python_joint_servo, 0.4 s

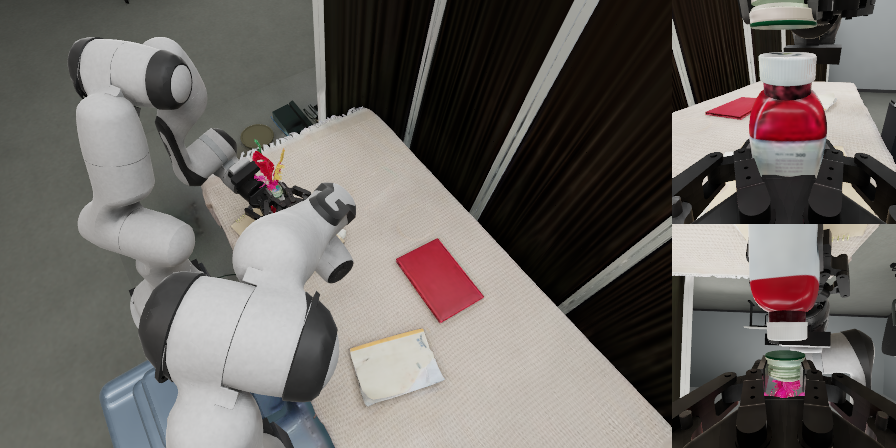R joints 6 13 40 -136 119 130 -21, 333 276 227, -3 98 -22, -100 -3 -3, 30. L joints 42 21 3 -148 -63 93 126, 334 273 111, 31 -94 -16, -95 -31 -2, 51. Camera 148 -352 1070, 27 46 -85, 86 -51 0
right.servo_j([0.106, 0.220, 0.697, -2.365, 2.076, 2.267, -0.363])
right.gripper.move(0.030)
left.servo_j([0.726, 0.363, 0.053, -2.583, -1.101, 1.629, 2.208])
left.gripper.move(0.051)

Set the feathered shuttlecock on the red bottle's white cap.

right.servo_j([0.098, 0.273, 0.687, -2.369, 2.080, 2.242, -0.419])
right.gripper.move(0.000)
left.gripper.move(0.011)
